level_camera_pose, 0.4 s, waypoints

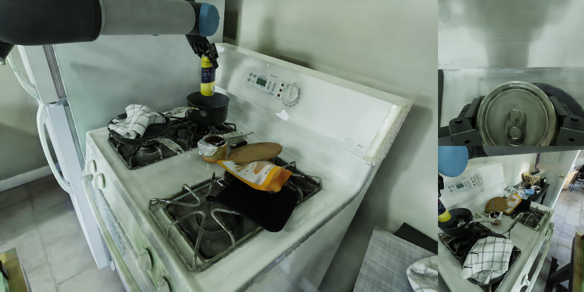R -20 249 954, 39 87 30, 61 0 -79, 53. Camera 497, 3 54 84, 100 -6 0
R495562488539587530561500421053

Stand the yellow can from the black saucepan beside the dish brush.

R495552489540587530561499421014
